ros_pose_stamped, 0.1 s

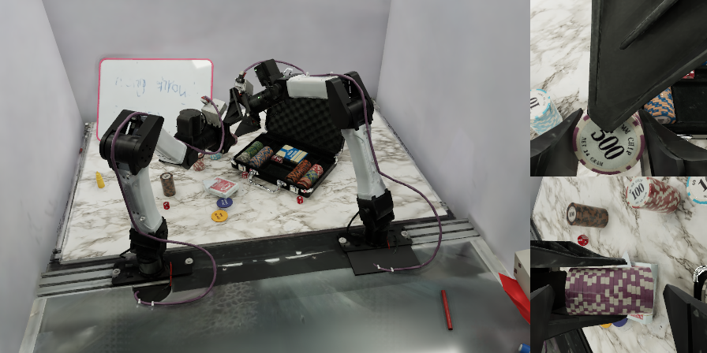R 389 47 166, 14 87 -48, 50 -48 -72, 84. L 368 64 146, 73 -66 -16, -67 -74 1, 40. Camera -797 143 928, 77 -13 -63, -17 -99 0
right_pose: {position: {x: 0.3893, y: 0.0466, z: 0.1664}, orientation: {x: -0.838, y: -0.192, z: -0.190, w: 0.474}}
right_gripper: {position: 0.0844}
left_pose: {position: {x: 0.3682, y: 0.0639, z: 0.1463}, orientation: {x: 0.713, y: -0.272, z: 0.602, w: 0.235}}
left_gripper: {position: 0.0398}

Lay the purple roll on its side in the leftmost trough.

right_pose: {position: {x: 0.3869, y: 0.0492, z: 0.1635}, orientation: {x: -0.839, y: -0.192, z: -0.187, w: 0.474}}
right_gripper: {position: 0.0858}
left_gripper: {position: 0.0000}
